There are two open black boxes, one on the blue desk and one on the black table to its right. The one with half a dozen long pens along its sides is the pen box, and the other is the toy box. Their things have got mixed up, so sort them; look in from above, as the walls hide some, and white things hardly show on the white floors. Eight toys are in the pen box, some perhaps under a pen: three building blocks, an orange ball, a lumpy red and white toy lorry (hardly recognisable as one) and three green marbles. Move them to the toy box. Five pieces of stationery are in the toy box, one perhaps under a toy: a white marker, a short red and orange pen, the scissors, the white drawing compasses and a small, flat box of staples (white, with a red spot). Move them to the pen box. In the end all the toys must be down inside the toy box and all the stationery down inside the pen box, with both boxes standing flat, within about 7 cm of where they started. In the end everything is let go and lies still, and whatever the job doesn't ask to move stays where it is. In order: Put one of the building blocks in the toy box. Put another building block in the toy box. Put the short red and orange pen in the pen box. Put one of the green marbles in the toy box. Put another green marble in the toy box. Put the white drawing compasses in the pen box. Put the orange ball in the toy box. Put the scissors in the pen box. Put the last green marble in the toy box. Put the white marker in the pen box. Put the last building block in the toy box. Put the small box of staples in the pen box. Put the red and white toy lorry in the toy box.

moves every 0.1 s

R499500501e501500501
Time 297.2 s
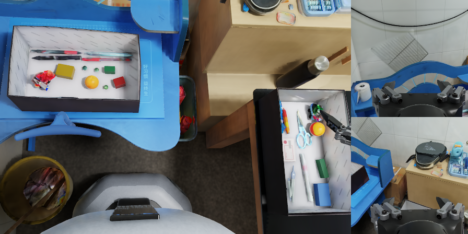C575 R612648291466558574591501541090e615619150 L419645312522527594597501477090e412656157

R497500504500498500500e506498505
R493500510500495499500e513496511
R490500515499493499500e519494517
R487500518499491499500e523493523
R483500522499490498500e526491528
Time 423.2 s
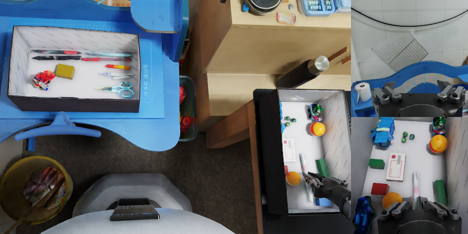C575 R627709253496591541599500511014e627550229 L419645312522527594597501477090e412656157

R502501500499500500484
R501501500499500500491
R501500500500500499491
R501500500500500499491
R501493500
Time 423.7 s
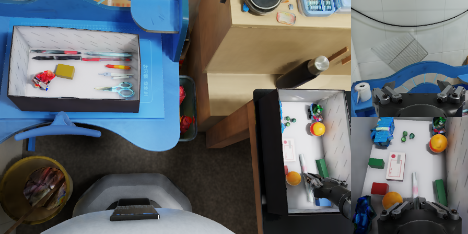C575 R628709253496592540599500511010e625549229 L419645312522527594597501477090e412656157

R501486500
R498470501
R495457502e469460491
R492448505e459453487
R488445506
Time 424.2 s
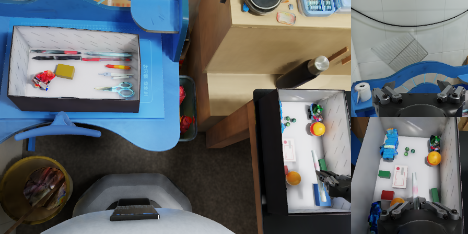C575 R626690254496592540599500511010e611532227 L419645312522527594597501477090e412656157

R482446509
R477449511
R470452515
R466455518
R468465517
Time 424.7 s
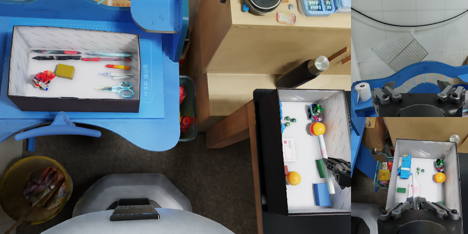C575 R613665261497592540600499510010e581514221 L419645312522527594597501477090e412656157

R472475514
R483488507
R493497502e496498491
R498500500e503500493
hold
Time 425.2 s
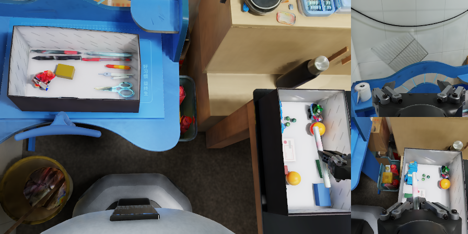C575 R608660264496592540599499510010e572511217 L419645312522527594597501477090e412656157

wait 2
Re501500500
R499501503499497499491e501500503
R498502508497493498491e501501508
R498503512496489497491e500501514
R498503517495486496491e500502519
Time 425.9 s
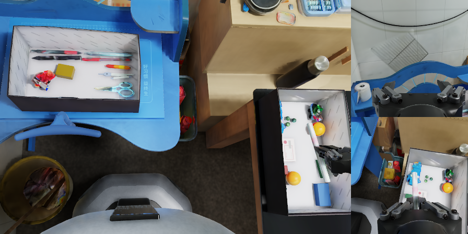C575 R606661267495593536598497522010e572512220 L419645312522527594597501477090e412656157

R495504522494483496491e500503522
R491505527494480496491e499504525
R486507531493478495491e499505528
R480509534493476495491e498507530
R473511539494474496491e498508532
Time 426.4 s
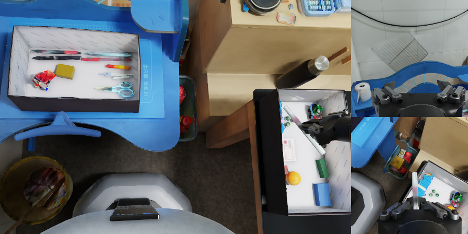C575 R598665282491597521582495557010e571514233 L419645312522527594597501477090e412656157

R467513541494474496491e498510534
R458515543495473497491e498512534
R448516543496472499491e498514535
R439517541497472500491e498516535
R431517539498473501491e497517534
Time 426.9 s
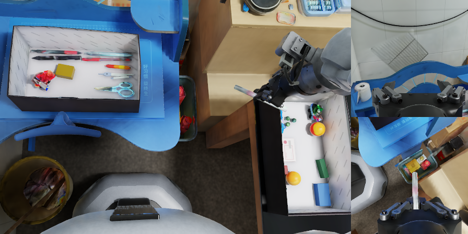C575 R572673301487599508545498589010e570521251 L419645312522527594597501477090e412656157

R424517535499474503491e497519534
R418515530500475504491e498520532
R414511525501477505491e498521530
R411507520501479507491e498521528
R412503515502481508491e498522527
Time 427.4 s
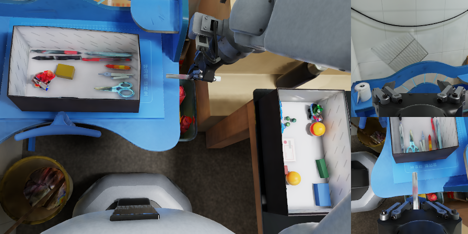C575 R530679313477597501506500600011e569531266 L419645312522527594597501477090e412656157

R415499511502483508491e498521524
R420495508502486509491e498520522
R426491505502488509491e498519519
R436490502502490508491e499517516
R445489501502492507491e499515513
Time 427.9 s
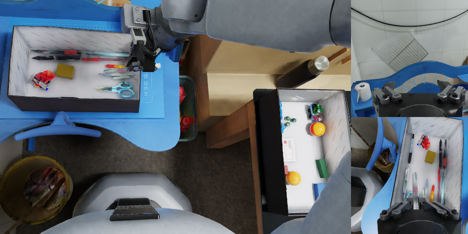C575 R493675315463593498483496598011e568540276 L419645312522527594597501477090e412656157

R457490501501494506491e499512510
R468491501501496505491e499509508
R482495501501498503491e500505504
R493498501e500502502
hold
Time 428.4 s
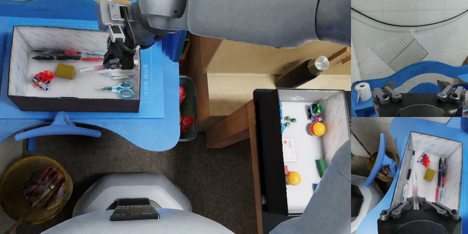C575 R482672314458591497478493597011e568543278 L419645312522527594597501477090e412656157

hold
hold
hold
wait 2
R498505501e499505504
R491518502500498499491e498519514
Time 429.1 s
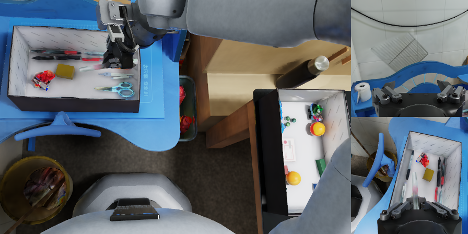C575 R481674315458591497478493597011e568547280 L419645312522527594597501477090e412656157

R482534503499497499491e496538526
R473548504499497500491e495555533
R469556504e494568533
R467560502e494575529
R468559501499501502491e494577522
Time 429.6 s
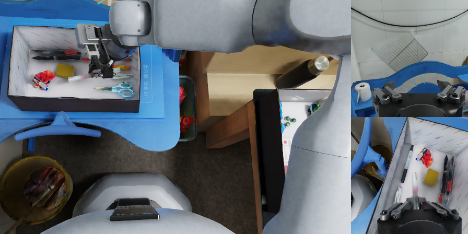C575 R468700318460591496474493596011e565575294 L419645312522527594597501477090e412656157

R473553500499503502491e495570514
R480542499499504501491e496556507
R487526498499503501491e497535503
R494510499e499514501
R498501501
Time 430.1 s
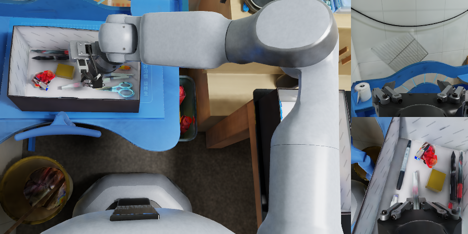C575 R461715317458591497479493597011e564596297 L419645312522527594597501477090e412656157

hold
hold
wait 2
R500506499
R500511499
R500511498
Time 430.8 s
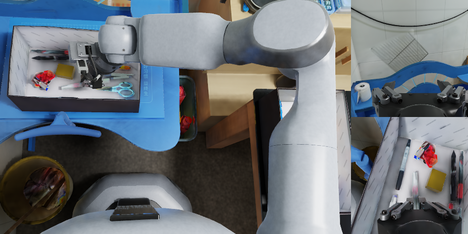C575 R461717317458591497479493597011e563597297 L419645312522527594597501477090e412656157

R500507499
R500504499
R500503499500500500516
R500502499500500500516
R500501500500500500513
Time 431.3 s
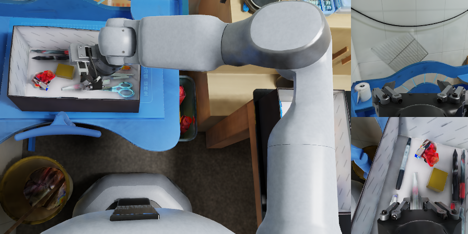C575 R461719317458591497479493597023e563598297 L419645312522527594597501477090e412656157

hold
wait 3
R499494500
R499487501
R492478507500499500531
R486472513500500500531e495492500
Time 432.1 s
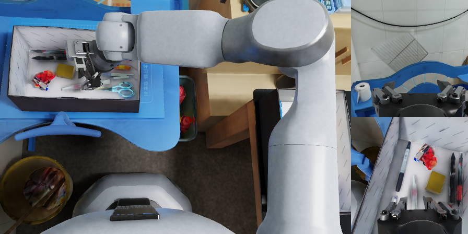C575 R459714318459591496478494597042e563596298 L419645312522527594597501477090e412656157

R489481511501500500522e497497500
R495492506501500501506
R500499501
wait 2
R491497504498507505500e505508500
R474493515493521514500e513525498
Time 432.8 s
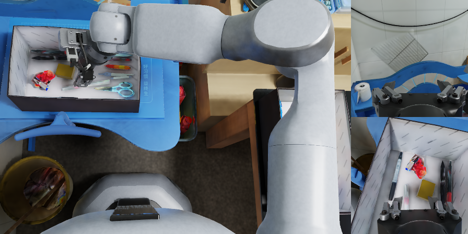C575 R454709322452588499487495599056e563597297 L419645312522527594597501477090e412656157

R470492525488532518500e519537496
R482496525490528514500e516532495
R495499513495513506500e508515497
R499499502499502502500
R499498501
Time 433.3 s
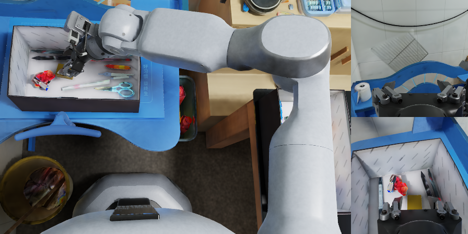C575 R447708329440580505516506599056e568608296 L419645312522527594597501477090e412656157

hold
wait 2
R500506499
R500512499
R500516499e491499502
R500516498e489497502
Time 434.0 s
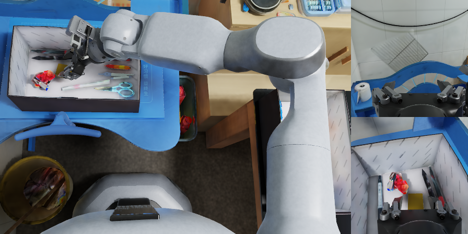C575 R447712328439579505516506599056e567609296 L419645312522527594597501477090e412656157

R502515500
R502515501
R500516500
R500513499
R500508500
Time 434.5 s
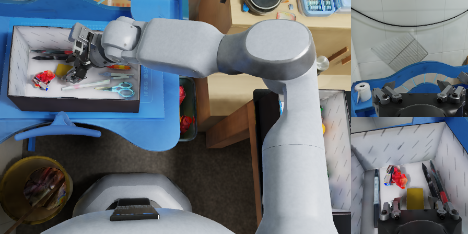C575 R447719328439579505516506599056e564611296 L419645312522527594597501477090e412656157

R500505500e494496501
R500503499500500499460e494495501
R501501501500500499460
R500499502500500500460
R499499501500500500465
